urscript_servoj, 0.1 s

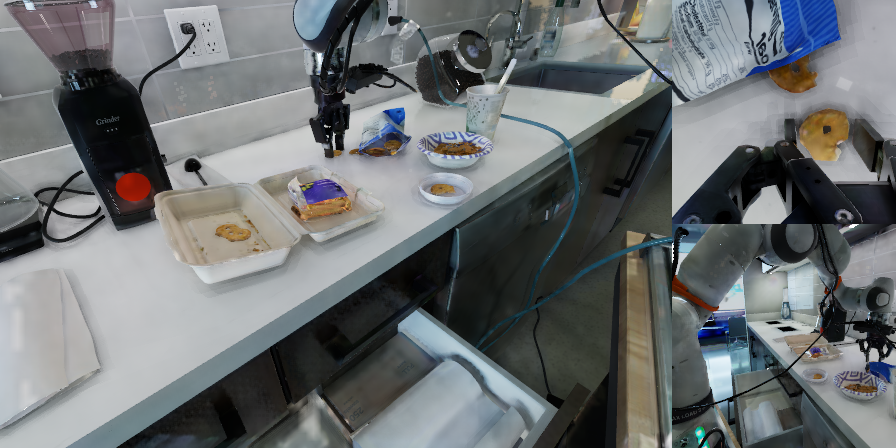R joints -18 42 10 -84 -7 124 -13, 701 -127 11, -2 1 -100, -10 99 1, 43. Camera 239 466 301, 52 -65 -56, -81 -58 -8
servoj([-0.3160, 0.7273, 0.1688, -1.4704, -0.1278, 2.1715, -0.2231])
rq_move(122)

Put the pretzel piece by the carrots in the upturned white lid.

servoj([-0.3196, 0.7132, 0.1679, -1.5091, -0.1291, 2.2206, -0.2260])
rq_move(245)
